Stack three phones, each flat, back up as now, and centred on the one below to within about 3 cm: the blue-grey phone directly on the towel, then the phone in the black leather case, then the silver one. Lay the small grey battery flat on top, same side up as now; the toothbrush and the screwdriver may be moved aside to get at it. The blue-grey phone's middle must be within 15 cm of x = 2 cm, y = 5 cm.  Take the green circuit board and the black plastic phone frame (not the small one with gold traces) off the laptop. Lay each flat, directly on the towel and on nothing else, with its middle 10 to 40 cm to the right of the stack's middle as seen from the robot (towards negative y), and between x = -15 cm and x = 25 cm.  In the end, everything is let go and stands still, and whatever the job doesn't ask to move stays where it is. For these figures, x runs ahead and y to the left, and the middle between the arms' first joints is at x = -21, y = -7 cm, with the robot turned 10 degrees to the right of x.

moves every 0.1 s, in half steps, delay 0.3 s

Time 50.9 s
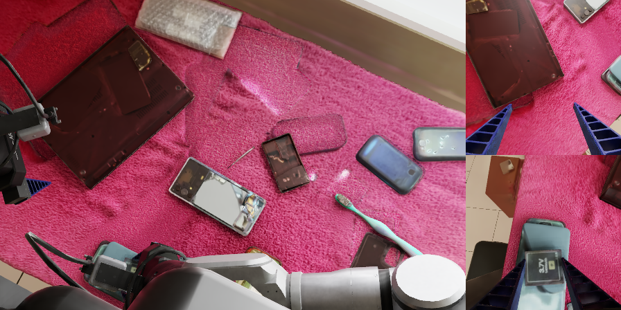C576 R459775266445582517529500596053e557694250 L427757312540590514533500405088e378633281

R498502499499502502514
R500502500500500500511
hold
hold
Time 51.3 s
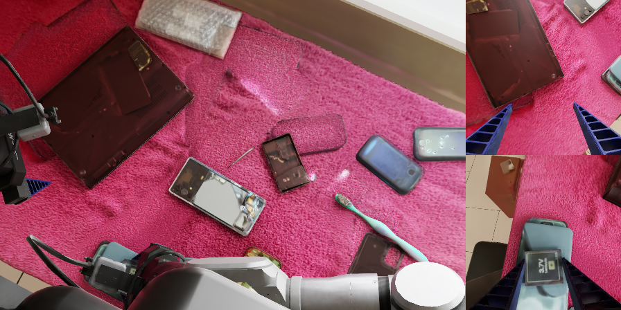C576 R458776266444581517529500596065e557696249 L427757312540590514533500405088e378633281

hold
R502482499
R502462499
R521432506498506501500
R543414512501512502500
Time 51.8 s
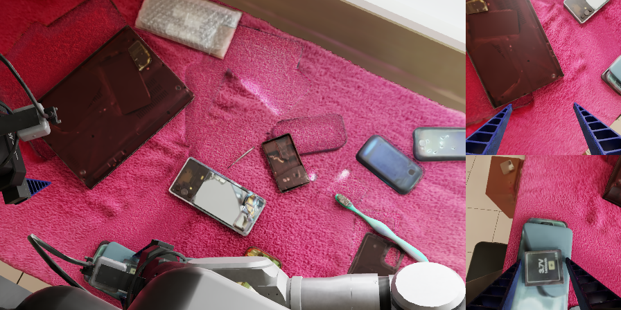C576 R459775266445582517529500596066e558694249 L427757312540590514533500405088e378633281

R582438523502522501500
R608468526501530502500
R626484529498534501500
R621482527501532502500
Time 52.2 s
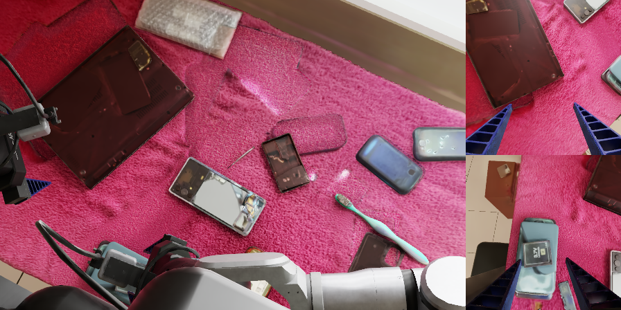C576 R468762269446581522538500593066e567689247 L427757312540590514533500405088e378633281

R619484529501532502500
R619486527501532502500
R622484530500534500500
R622484530500534500500
